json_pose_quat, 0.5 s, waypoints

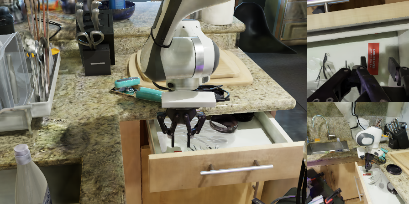R 467 -151 -61, -11 11 -99, 69 72 0, 37. Camera -43 433 502, 64 -60 -49, -68 -73 0
{"arm": {"position": [0.467, -0.151, -0.061], "rotation": [0.072, -0.372, -0.925, -0.028], "gripper": 0.037}}

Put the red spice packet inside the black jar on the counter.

{"arm": {"position": [0.470, -0.154, -0.106], "rotation": [0.064, -0.367, -0.928, -0.024], "gripper": 0.036}}
